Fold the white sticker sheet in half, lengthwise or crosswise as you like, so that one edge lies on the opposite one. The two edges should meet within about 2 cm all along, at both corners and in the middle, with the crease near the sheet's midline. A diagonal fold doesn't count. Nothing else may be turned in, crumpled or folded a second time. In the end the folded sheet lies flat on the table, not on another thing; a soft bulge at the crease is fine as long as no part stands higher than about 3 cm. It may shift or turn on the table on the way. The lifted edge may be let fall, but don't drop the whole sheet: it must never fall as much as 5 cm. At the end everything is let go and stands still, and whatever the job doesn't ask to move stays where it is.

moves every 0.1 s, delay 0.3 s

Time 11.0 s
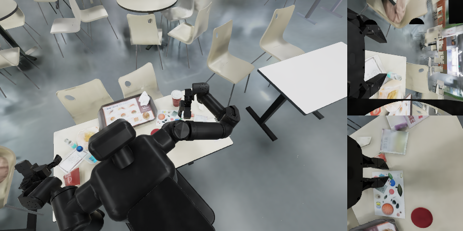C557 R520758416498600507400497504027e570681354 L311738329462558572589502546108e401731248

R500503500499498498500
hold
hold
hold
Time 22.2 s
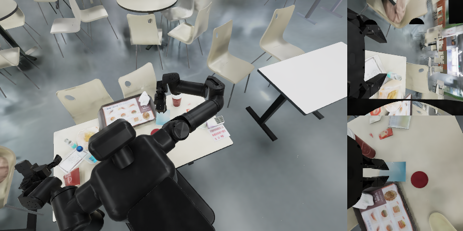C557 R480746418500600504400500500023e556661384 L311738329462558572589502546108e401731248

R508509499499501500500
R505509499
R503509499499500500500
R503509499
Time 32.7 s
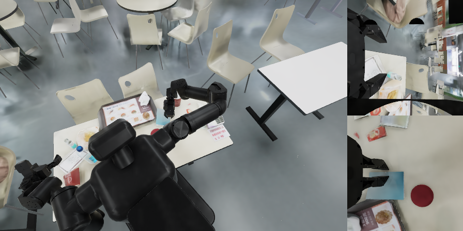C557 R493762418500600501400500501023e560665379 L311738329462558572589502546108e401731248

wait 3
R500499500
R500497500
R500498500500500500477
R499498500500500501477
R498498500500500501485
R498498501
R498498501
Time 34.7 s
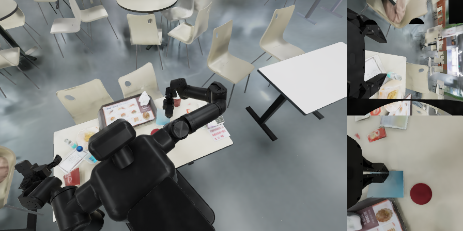C557 R489757417500600500400500501015e559664381 L311738329462558572589502546108e401731248

R486498499
R488499500
R489499500
R491499500
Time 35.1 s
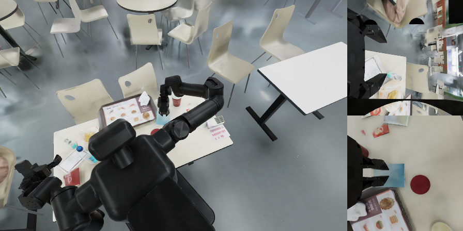C557 R482754418500600500400500501022e555660385 L311738329462558572589502546108e401731248

R492500499
R492501499
R493502499
R494502499
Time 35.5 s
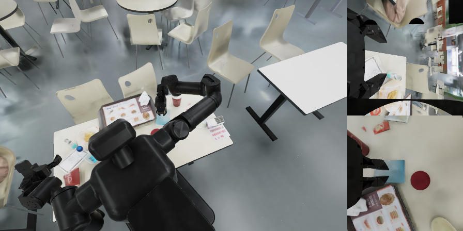C557 R478754418500600501400500501022e552658388 L311738329462558572589502546108e401731248

R495502499
R496502499
R497502499
R497502499
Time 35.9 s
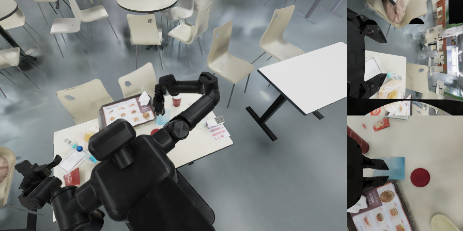C557 R475754418500600501400500500022e550656391 L311738329462558572589502546108e401731248

R497502500
R497502500
R498502500
R498502499
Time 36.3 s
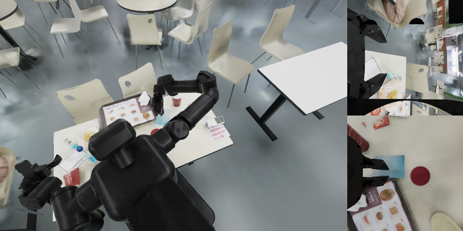C557 R473754418500600501400500500022e548655392 L311738329462558572589502546108e401731248

R499501499
R499501499
R498501500
R498501500
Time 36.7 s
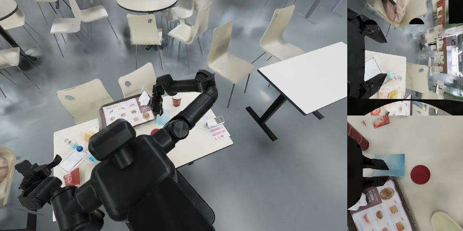C557 R472754418500600501400500500022e547654393 L311738329462558572589502546108e401731248

R499502500
R498502500
R498502499
R499501499
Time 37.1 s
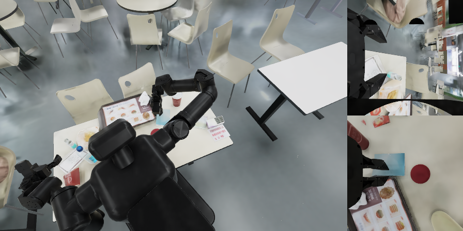C557 R471754418500600501400500500022e546654394 L311738329462558572589502546108e401731248

R499501499
R498501499
hold
hold
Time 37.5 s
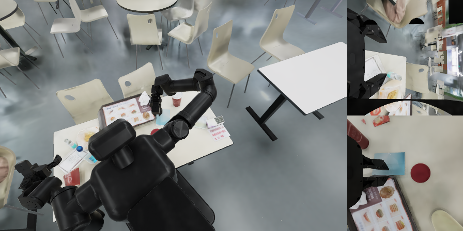C557 R470754418500600501400500500022e545653394 L311738329462558572589502546108e401731248

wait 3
R500502500
R500503500
R501503500
R501503501
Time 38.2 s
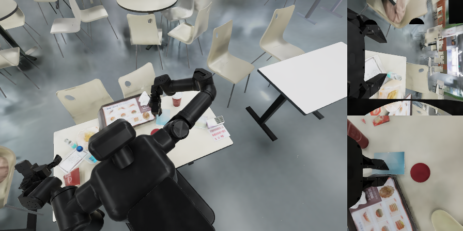C557 R470755418500600500400500500022e544653395 L311738329462558572589502546108e401731248

R501503501
R501503501
R501502500
R501502500
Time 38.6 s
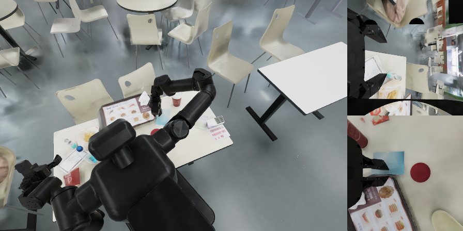C557 R470756418500600500400500500022e544653395 L311738329462558572589502546108e401731248

R500503500
R500503500
R501503501
R501503501
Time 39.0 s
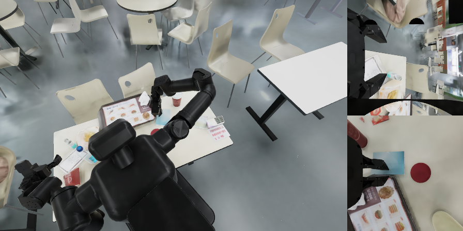C557 R470757418500600500400500500022e544653395 L311738329462558572589502546108e401731248

R501503501
R500502501
R500500500
R500498500
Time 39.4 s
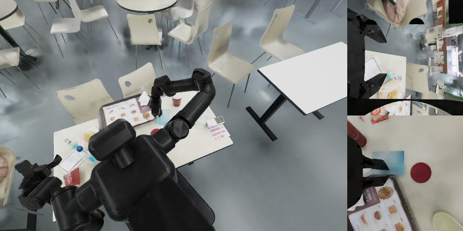C557 R470758418500600500400500500022e543653395 L311738329462558572589502546108e401731248

R500498500
R500499501500500500478
R500499500500500500478
R500499501500500500486
